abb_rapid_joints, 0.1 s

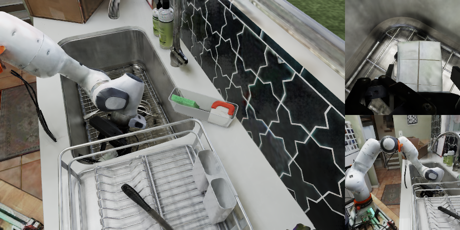R joints -20 42 -15 -105 0 115 -21, 385 -311 56, -52 14 -84, 25 97 1, 88. Camera 11 -739 920, 59 26 -76, 40 -92 0
MoveAbsJ [-20.2,41.9,-15.0,-104.5,0.5,114.9,-20.7], vmax, fine, tool0;
g_MoveTo 87.9;

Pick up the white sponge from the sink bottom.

MoveAbsJ [-20.7,44.2,-14.7,-103.1,0.9,115.9,-20.6], vmax, fine, tool0;
g_MoveTo 88.2;
